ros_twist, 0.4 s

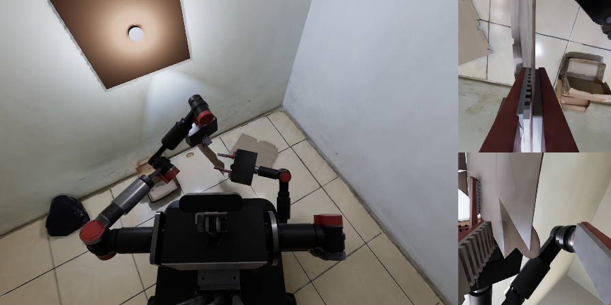R 338 -2 549, 24 97 5, -95 25 -19, 54. L 428 67 545, 0 0 -100, -64 77 1, 1. Camera -129 -40 1490, 48 -1 -88, -2 -100 0

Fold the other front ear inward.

right_twist: {linear: {x: 0.018, y: 0.004, z: 0.008}, angular: {x: -0.02, y: 0.00, z: 0.03}}
right_gripper: {position: 0.007}
left_twist: {linear: {x: 0.000, y: 0.001, z: 0.000}, angular: {x: 0.00, y: 0.00, z: -0.10}}
left_gripper: {position: 0.000}
